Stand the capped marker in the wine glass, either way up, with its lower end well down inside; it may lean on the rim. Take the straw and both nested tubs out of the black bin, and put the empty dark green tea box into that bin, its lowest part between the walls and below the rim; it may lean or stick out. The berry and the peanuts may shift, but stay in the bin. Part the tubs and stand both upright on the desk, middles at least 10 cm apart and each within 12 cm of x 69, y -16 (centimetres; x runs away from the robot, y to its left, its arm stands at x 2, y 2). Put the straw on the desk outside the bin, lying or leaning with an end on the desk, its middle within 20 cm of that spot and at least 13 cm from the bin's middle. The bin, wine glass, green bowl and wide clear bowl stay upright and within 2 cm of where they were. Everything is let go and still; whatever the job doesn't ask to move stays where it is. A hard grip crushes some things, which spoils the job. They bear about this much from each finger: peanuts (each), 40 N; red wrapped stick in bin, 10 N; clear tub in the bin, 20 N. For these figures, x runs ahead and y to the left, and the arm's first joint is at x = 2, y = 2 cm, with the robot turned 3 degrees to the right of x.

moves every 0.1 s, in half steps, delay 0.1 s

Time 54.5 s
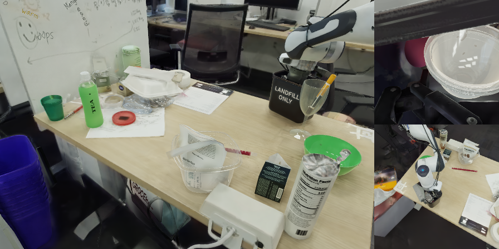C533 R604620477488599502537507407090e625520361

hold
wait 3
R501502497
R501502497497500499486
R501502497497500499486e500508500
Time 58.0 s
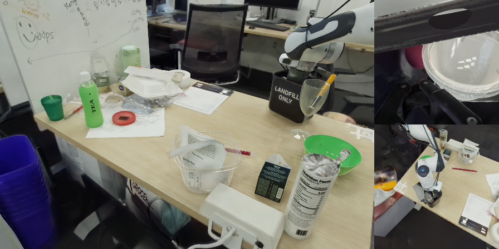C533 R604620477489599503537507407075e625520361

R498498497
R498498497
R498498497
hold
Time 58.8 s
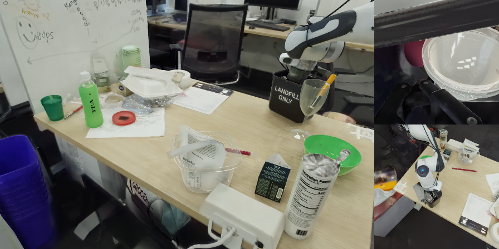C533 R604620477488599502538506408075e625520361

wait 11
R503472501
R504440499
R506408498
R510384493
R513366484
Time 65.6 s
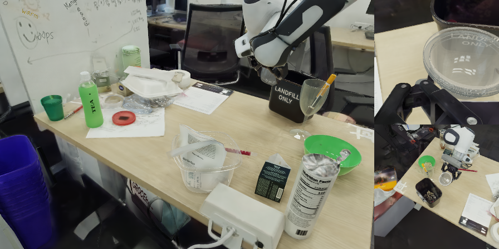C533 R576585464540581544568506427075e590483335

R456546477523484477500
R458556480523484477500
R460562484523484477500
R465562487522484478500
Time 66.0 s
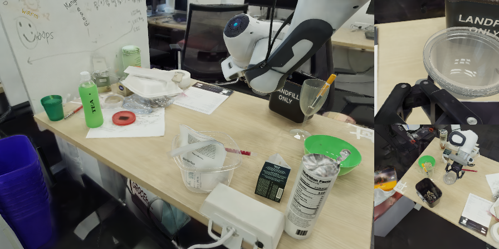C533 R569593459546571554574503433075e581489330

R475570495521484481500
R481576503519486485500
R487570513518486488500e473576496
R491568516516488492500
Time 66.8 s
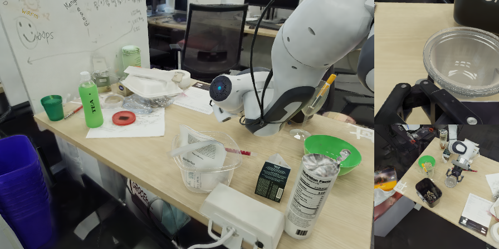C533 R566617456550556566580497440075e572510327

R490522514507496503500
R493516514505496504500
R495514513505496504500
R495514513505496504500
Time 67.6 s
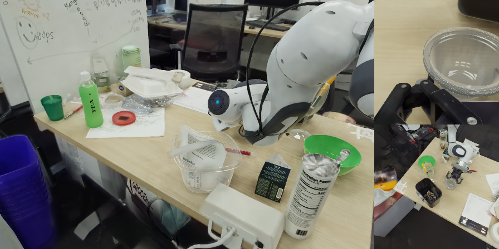C533 R566624457550555567581497441075e572517328

R493498512
R494498509
R496498508
R496498508
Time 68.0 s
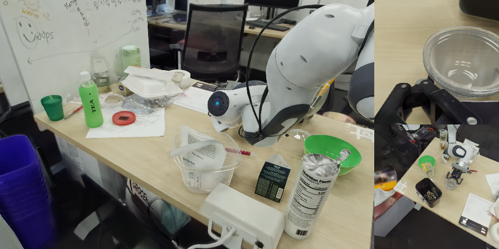C533 R565624457550554567581498442075e572517328

R497498507
R499498506
hold
hold
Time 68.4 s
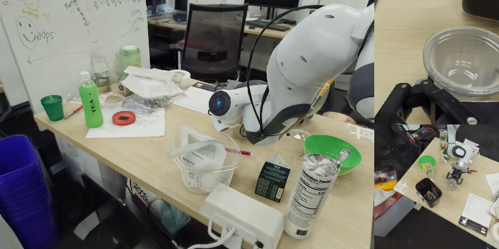C533 R565624458548555569582500442075e572518329

hold
hold
hold
R501500497499502498515
R501500497499502498515
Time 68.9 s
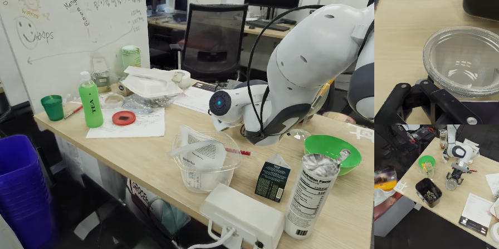C533 R565624459548555569582500443076e572518329

R501500497499502498513
hold
hold
hold
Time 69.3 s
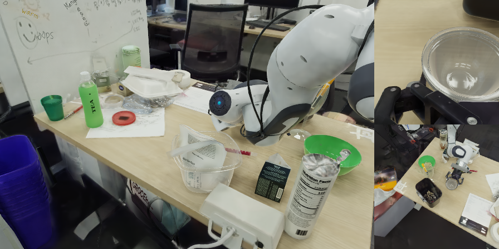C533 R565624459548555569582500443090e572518329

hold
hold
hold
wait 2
R494504492495500503500
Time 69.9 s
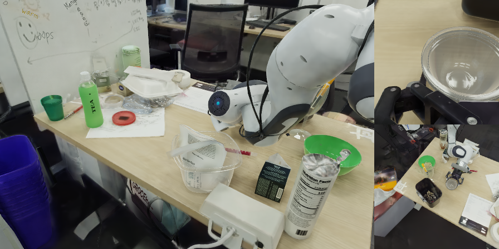C533 R565624458549554568581500442090e572518329

R489508483493502507500
R477498465489504509500
R468488452489504512500
R466458446481508518500
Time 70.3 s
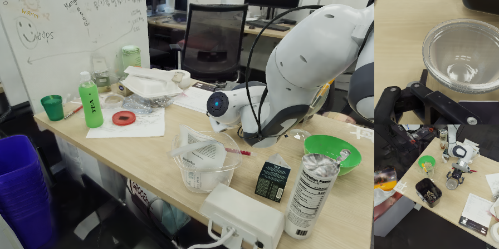C533 R562625456548556567581500442090e572517328

R474434443475512524500
R488414450465516531500
R502404460460518537500
R519412471456518539500
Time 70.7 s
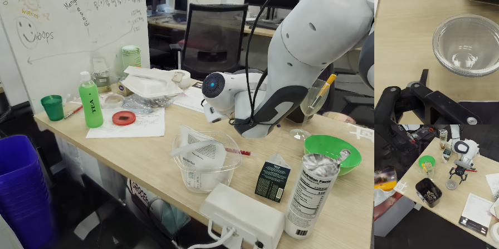C533 R556618452545567559578503438090e574507329

R531424474456518542500
R537444473457516541500
R539458472457516541500
R538468470459516540500
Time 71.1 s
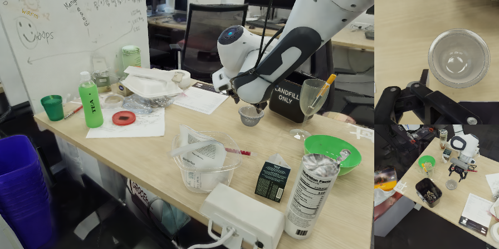C533 R560607452534585540571504430090e586492336

R536470471459516540500
R535468474459516540500
R535466477462516540500
R534464482462516540500
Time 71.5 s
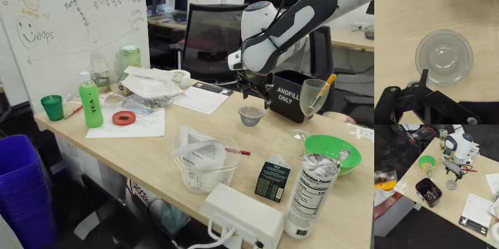C533 R566602450517597516563502422090e600485343

R533464488464516539500
R522474490475512527500
R512486492487506516500
R501498490493502507500
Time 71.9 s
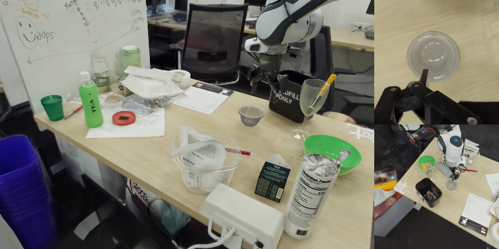C533 R570598449503600502558500418090e609483347

R494504487
R495504489
R501504494
R506502498
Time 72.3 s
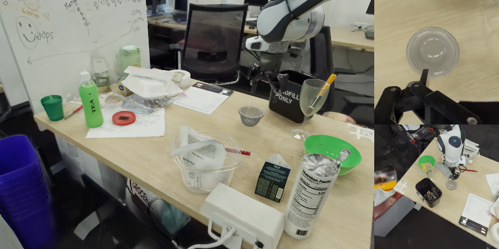C533 R569597448500600499558499418090e610482347

R507502500
R509502499
R507502500
R503502498
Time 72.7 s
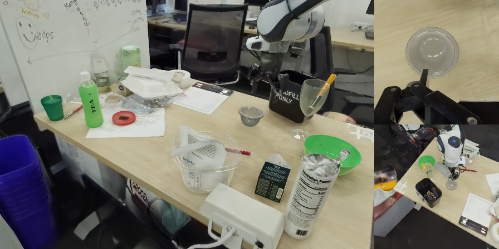C533 R569597448500600499557499418090e610482347

hold
hold
hold
hold
hold
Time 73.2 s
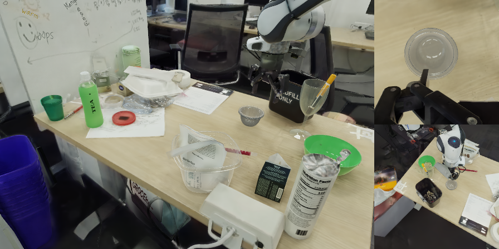C533 R570598448500600499557499418090e610482347

hold
hold
hold
R501508502503502501460
R501516502503502501460
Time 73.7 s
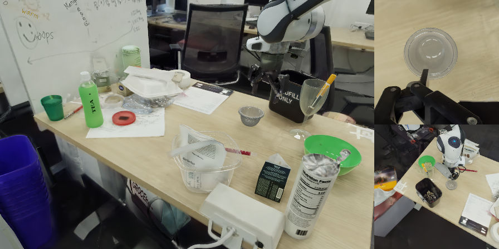C533 R570598448500600499557499418088e610483347

R499534503503502501460
R499548506503500501460
R497560509503500501462
R496562512504500502472
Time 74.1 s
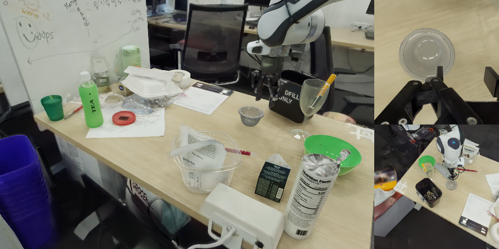C533 R571602446501600498557497418046e609484348

R494558516504500502482
R493540519504500502493
R493532519
R491526523
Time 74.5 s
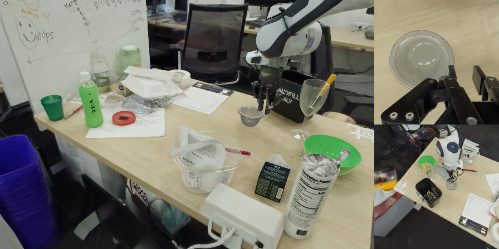C533 R571609445501600497557497418028e609487349

R491526523507500503500
R491528523507500503500
R491530523
R492530520
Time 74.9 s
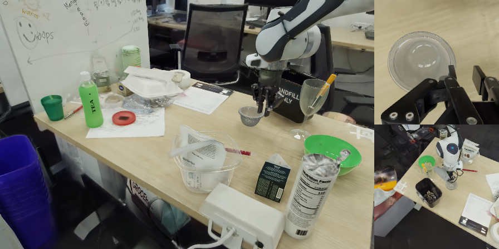C533 R571611446501600498557498418028e609488349

R492526520
R490520521
R490514521
R490510521
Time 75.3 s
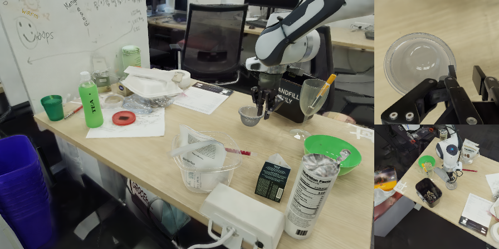C533 R571613446501600498557498418028e608489350

R490508521
R490510521
R492510517
R495508513
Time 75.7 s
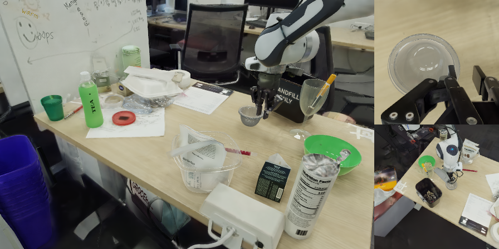C533 R571614447501600499557499418028e608490350

R496506508
R498502504
hold
hold
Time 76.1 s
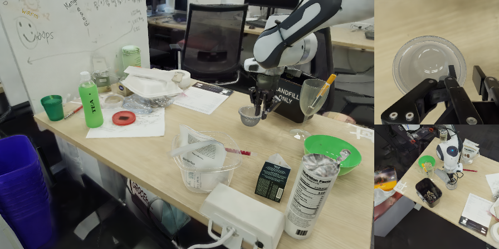C533 R570615449500600500557500418028e608492351

R501496497
R501498497
R501498497
R502498496
R501498497
R499498496
R502498496
R502498496
R501498494
R501498494
R502498496
R502498496
R502498496
R502498496
R502498496497500499481
R501498497497500499481
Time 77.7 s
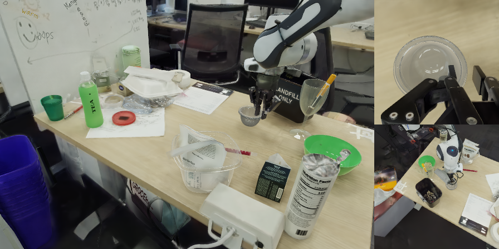C533 R570615449500600500557500418027e608492351

R501498497497500499483
R501498497499500498494
R501498497
R501496497
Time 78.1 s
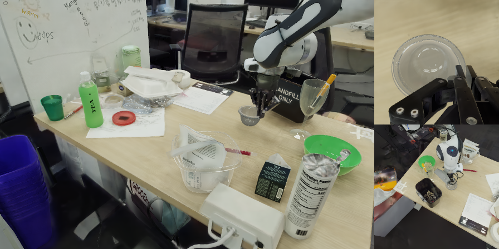C533 R570615449500600500557500418009e608492351

R501498497
hold
hold
hold
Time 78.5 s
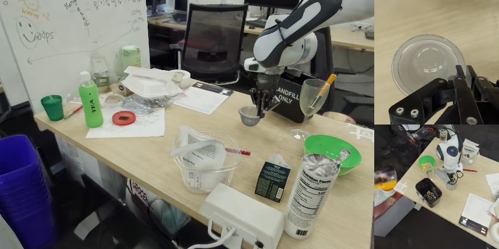C533 R570615448500600499557499418009e608492351

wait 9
R504478502
R504456502
R503436501
R503424498
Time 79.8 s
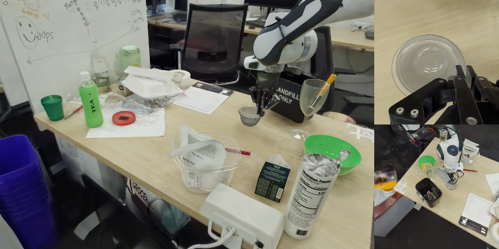C533 R570612449500600500557500418009e608490350

R504422495
R504424492
R506450491
R506474491
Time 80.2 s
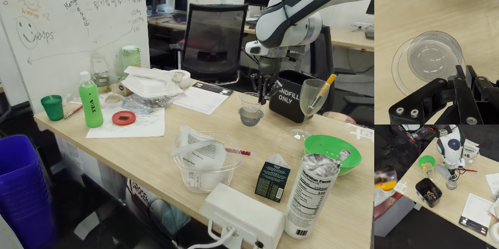C533 R569599450500600500557500418009e609485348

R506496491
R506506491
R504508495
hold
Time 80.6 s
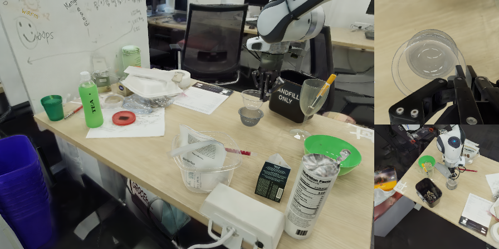C533 R570598448501600499557499418009e609483347

R501498504
R499496506
R499496506
R498498504
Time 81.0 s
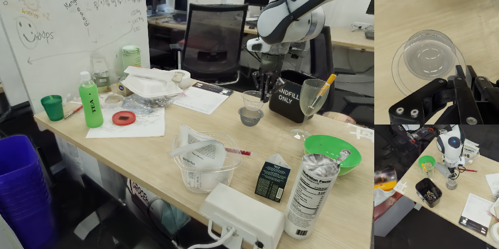C533 R570598448501600499557498418009e609483347

R498500504
hold
hold
hold
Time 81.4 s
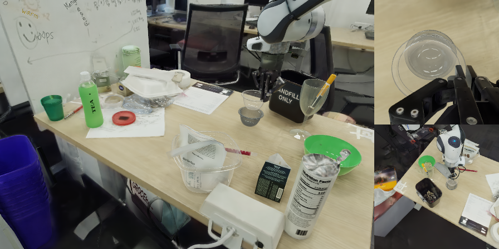C533 R570598448501600499557499418009e609482347

hold
hold
hold
R476500482
R452498465
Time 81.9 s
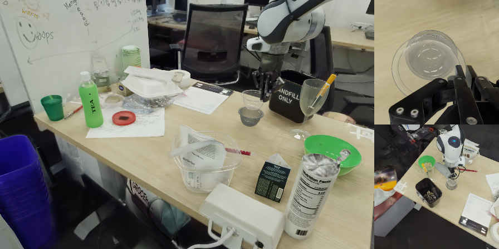C533 R570598448501600500557499418009e609482347

R431498448
R444494456
R443492451
R445490450
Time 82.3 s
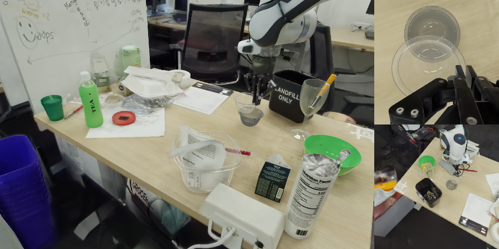C533 R560598442501600500557499418009e605481344

R439490445
R455492458
R455510458
R455530458
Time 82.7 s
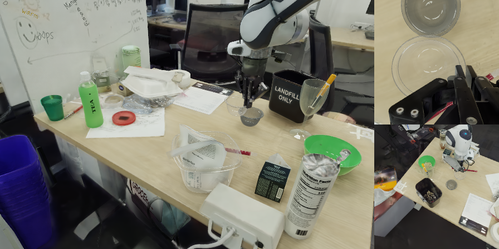C533 R551598435501600500557499418009e602479341

R462534465
R474548476
R486554493
R495560503
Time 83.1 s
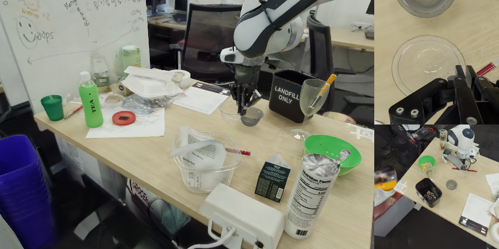C533 R547603429501600500557499418009e600480340

R498558508
R497544509
R495536511
R495530513
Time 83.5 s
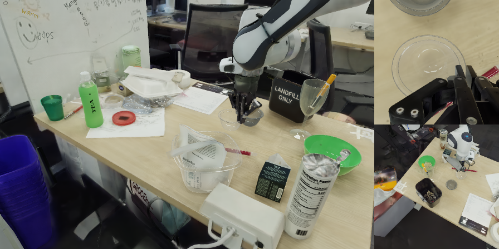C533 R547609429502600500557499418009e599482341

R493528514
R493528514
R493530514
R491530516
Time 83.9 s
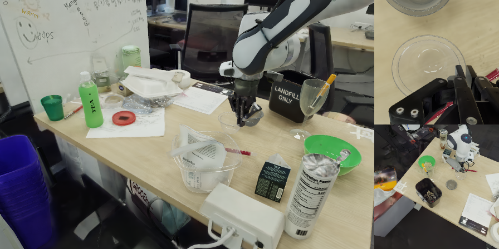C533 R547612428502600500557499418009e598484342

R491528516
R491522516
R490516517
R490512517
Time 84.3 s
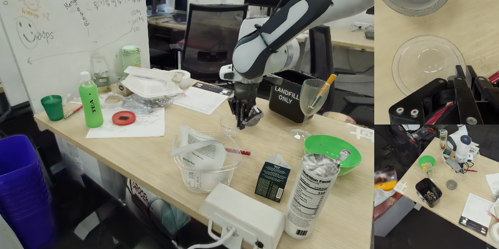C533 R548614428502600500557499418009e598485342

R490510517
R490510517
R490512517
R493512514
R495510511
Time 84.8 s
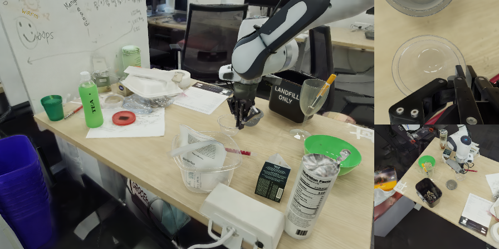C533 R547615430501600500557500418009e598486343

R498506504
R498500501
R501496497
R502496496
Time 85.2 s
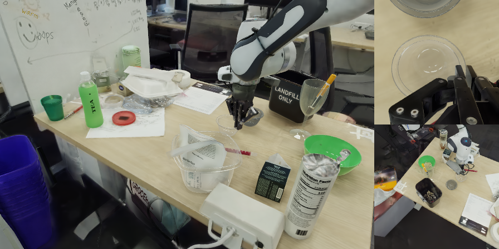C533 R546616431500600501557500418009e598488344

R503496493
R503496493
R504496495
R504496495
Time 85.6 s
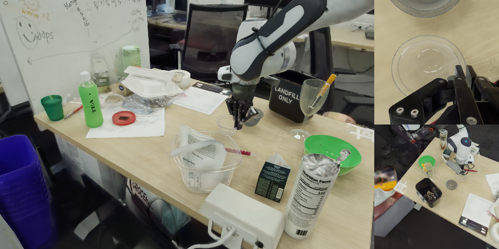C533 R546616431500600500557500418009e598488344

R502496496
R503496498
R503496498
R503496498
R503496498
R503496498
R502496499
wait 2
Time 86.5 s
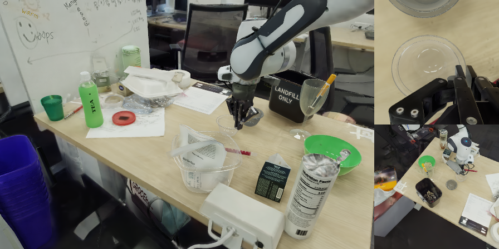C533 R546616431501600500557499418009e598488344

hold
hold
hold
R502502496
R502502496500500500514
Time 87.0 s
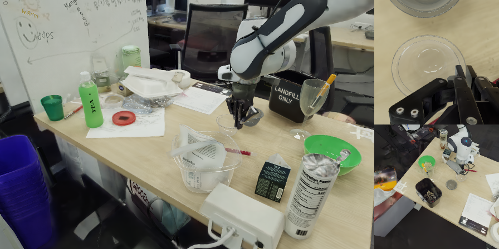C533 R546616431501600500557499418009e598488344

R501502497500500500514
R500500500501500502511
hold
hold
